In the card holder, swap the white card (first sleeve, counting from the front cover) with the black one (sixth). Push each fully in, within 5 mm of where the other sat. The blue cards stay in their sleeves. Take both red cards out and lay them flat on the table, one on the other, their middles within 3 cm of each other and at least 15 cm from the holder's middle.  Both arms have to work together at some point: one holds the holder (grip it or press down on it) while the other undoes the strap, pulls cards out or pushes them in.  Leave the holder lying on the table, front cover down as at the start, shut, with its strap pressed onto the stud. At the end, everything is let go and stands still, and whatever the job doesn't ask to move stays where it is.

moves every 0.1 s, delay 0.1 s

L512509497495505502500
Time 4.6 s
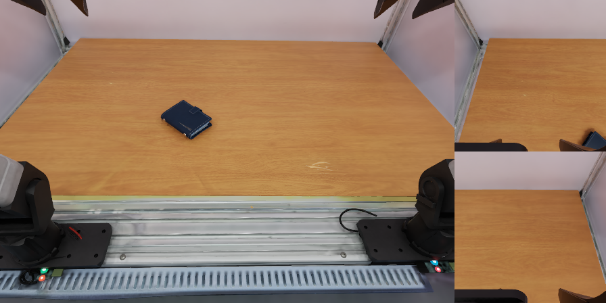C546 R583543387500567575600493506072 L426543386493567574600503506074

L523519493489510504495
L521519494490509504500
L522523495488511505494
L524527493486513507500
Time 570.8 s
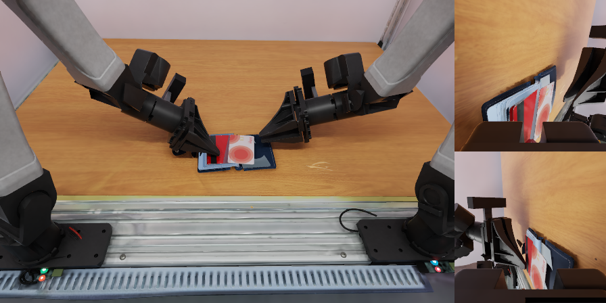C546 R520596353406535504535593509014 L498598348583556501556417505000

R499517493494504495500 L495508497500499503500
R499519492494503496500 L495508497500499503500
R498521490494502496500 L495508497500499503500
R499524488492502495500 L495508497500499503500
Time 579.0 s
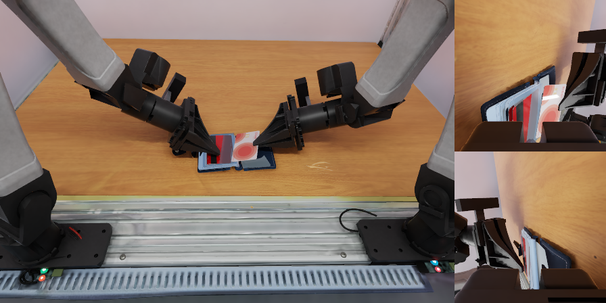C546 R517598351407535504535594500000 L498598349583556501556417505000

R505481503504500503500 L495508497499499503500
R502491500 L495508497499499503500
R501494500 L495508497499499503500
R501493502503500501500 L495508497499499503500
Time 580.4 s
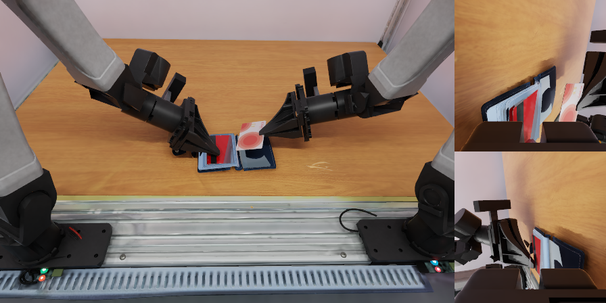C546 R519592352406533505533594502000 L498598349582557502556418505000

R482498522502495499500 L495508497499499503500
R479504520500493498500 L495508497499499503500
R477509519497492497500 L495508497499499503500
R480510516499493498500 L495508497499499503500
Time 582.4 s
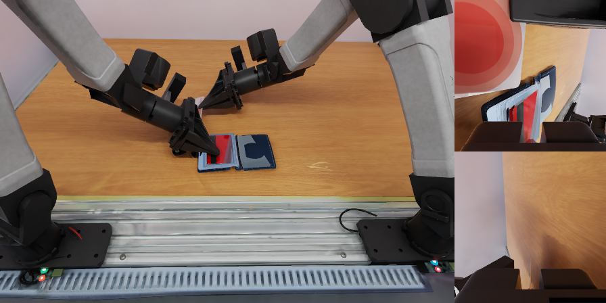C546 R486599382407535492534593512001 L498598349582557502556418505000

R495516496496501498507 L495508497499499503500
R495515497496501498500 L495508497499499503500
R495516496496501498506 L495508497499499503500
R495516496496501498500 L495508497499499503500
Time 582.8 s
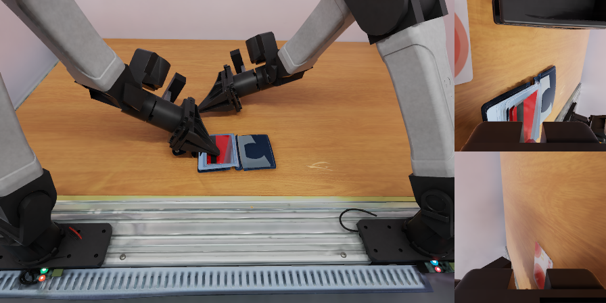C546 R485600382407535492534594511005 L498598349582557502556418505000

R497515496496501498500 L495508497499499503500
R498511498498501498500 L495508497499499503500
R500505500499501499507 L495508497499499503500
R500501501500501500507 L495508497499499503500
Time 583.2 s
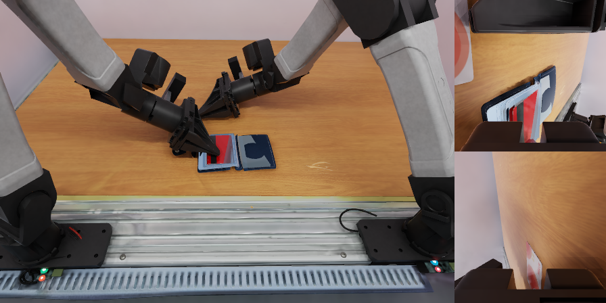C546 R484603380407536491535593507006 L498598349582557502556418505000

R500500500500500500505 L495508497499499503500
L495508497499499503500
L495508497499499503500
L495508497499499503500
R506500500 L495508497499499503500
R511499500 L495508497499499503500
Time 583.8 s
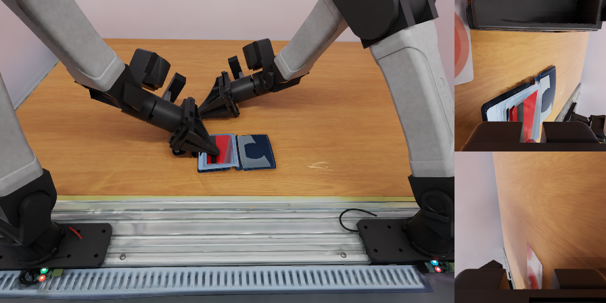C546 R484603381407536492535593507012 L498598349582557502556418505000

R513499500 L495508497499499503500
R512498499 L495508497499499503500
R514497499501499500500 L495508497499499503500
R515496499 L495508497499499503500
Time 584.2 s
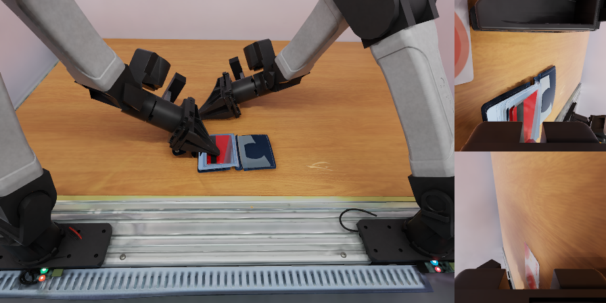C546 R485604381407536491536593507012 L498598349582557502556418505000

R516495499 L495508497499499503500
R518494500500500499500 L495508497499499503500
R518494500 L495508497499499503500
R516494501 L495508497499499503500
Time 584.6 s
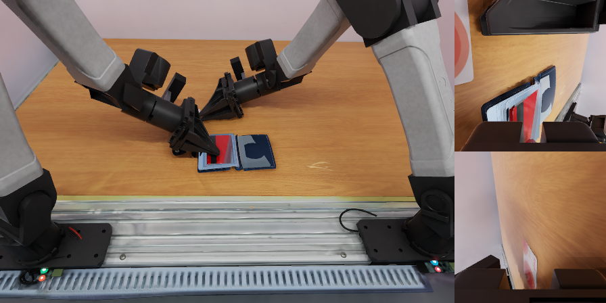C546 R487604380408537489536593508012 L498598349582557502556418505000

R513494501 L495508497499499503500
R512494501 L495508497499499503500
R511494501 L495508497499499503500
R511494501 L495508497499499503500
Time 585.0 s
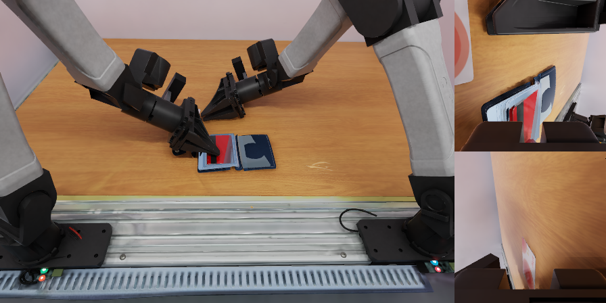C546 R488604380408537489536593508012 L498598349582557502556418505000

R511494501 L495508497499499503500
R508494502 L495508497499499503500
R503495501 L495508497499499503500
R499495500 L495508497499499503500
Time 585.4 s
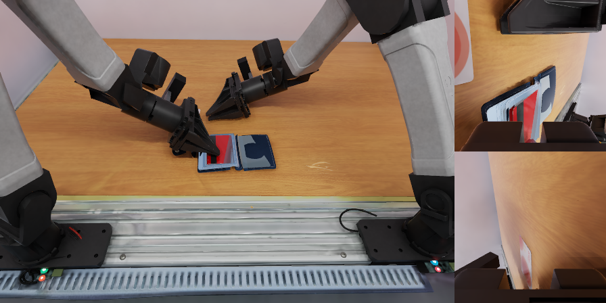C546 R491604381408537490537593506012 L498598349582557502556418505000

R498495499 L495508497499499503500
R498495499 L495508497499499503500
R498497499 L495508497499499503500
R498499499 L495508497499499503500
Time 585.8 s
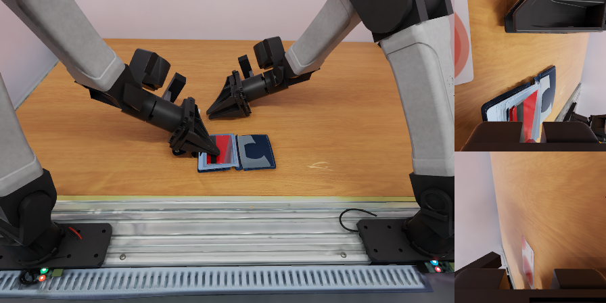C546 R491602381408537491537593507012 L498598349582557502556418505000

L495508497499499503500
L495508497499499503500
R510492498500500497500 L495508497499499503500
R521483496500500495500 L495508497499499503500
R527474496503500494508 L495508497499499503500
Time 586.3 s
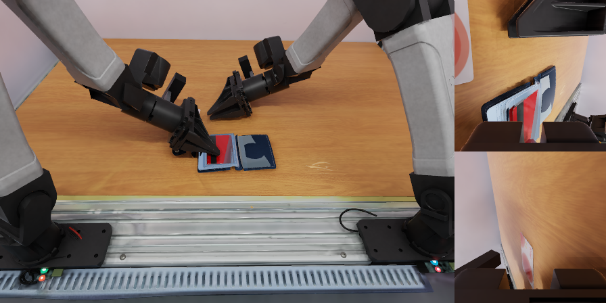C546 R492602380408539490538592505012 L498598349582557502556418505000

R531469502507500495508 L495508497499499503500
R535476501508500493510 L495506497500499503500
R538486497507499491505 L496504498501499502500
R539493495507499490505 L496502499
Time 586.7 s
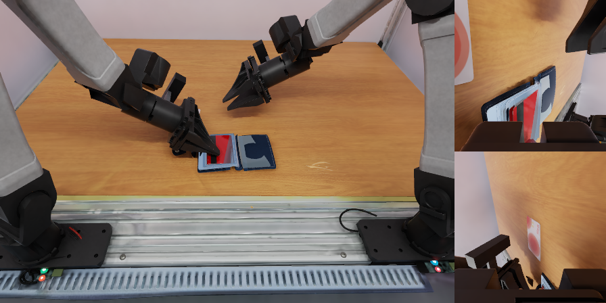C546 R504591377413547489547588503022 L498598349582557502556418505000

R540495494507499489506 L496501499502499502500
R541495494507498488506 L497499500503499501500
R540494495507498488500 L497498500503499501500
R540494497508498488506 L493496500502499503500
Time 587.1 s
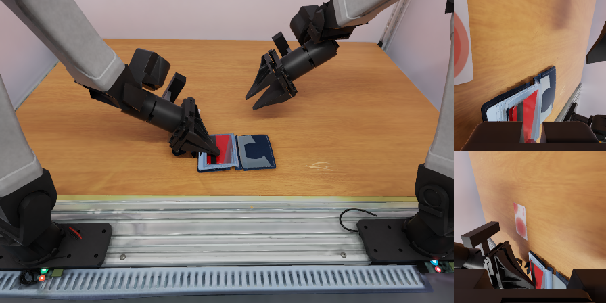C546 R517587372420558488558581503029 L498598349582557502557418505000

R541493498508498488506 L488494500501499504500
R540492499508498488505 L486492501501500504500
R538492500508498489506 L486490501500501503500
R534493502508498489506 L489489501
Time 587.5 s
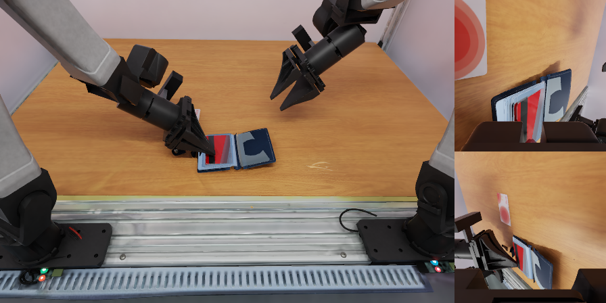C546 R531584368428568488568573505035 L495598349578563502562422507000

R529493504508498491500 L491488501502502500500
R524494505507498492500 L493487501
R520494507506499494500 L495486501502502498500
R514494509506499495500 L497486501502502497500
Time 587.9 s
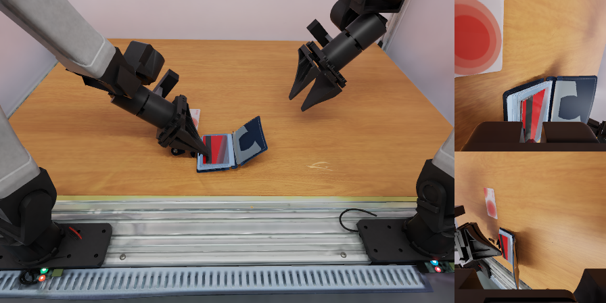C546 R540582366435575489575566508039 L492598349574567502567426508000

R508495510505499497500 L496484503501502500500
R503495511505499499500 L495483504501502502500
R501495510504500500500 L496482506503502502500
R501495510503501500500 L497481507504502502500
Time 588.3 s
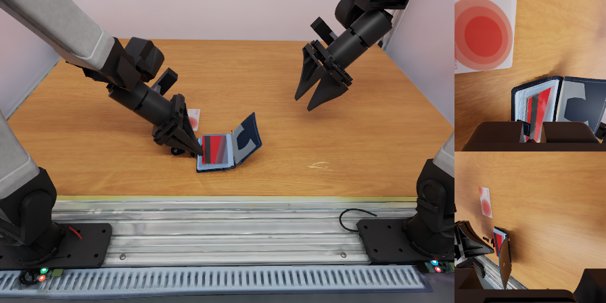C546 R542582366437577490576564510039 L489599348568574500573433510000

R501495509 L501474508504502499500
R501496508 L504469510504503497500
R500498505 L508469509504503494500
L511471507504503491500
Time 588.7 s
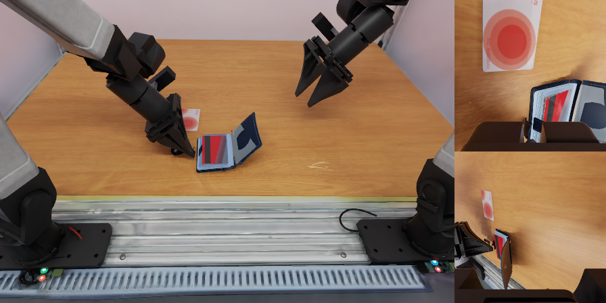C546 R543580368437577492576564511039 L484600349557582500582444511000

L512473504503503489500
L513473502502503488500
L514472502502502487500
L515472501501502487500
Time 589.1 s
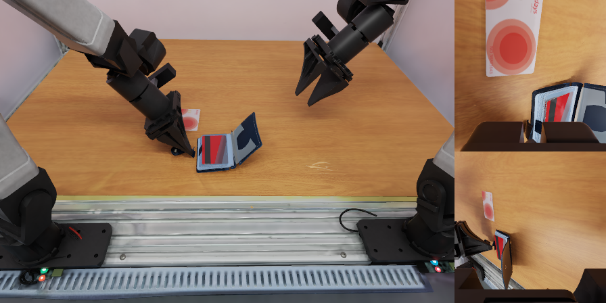C546 R543580368437577493576563512039 L484600350555584501583445509000

L514475500500502488500
L512481498498502489500
L509488494497502491500
L507492494496502493500
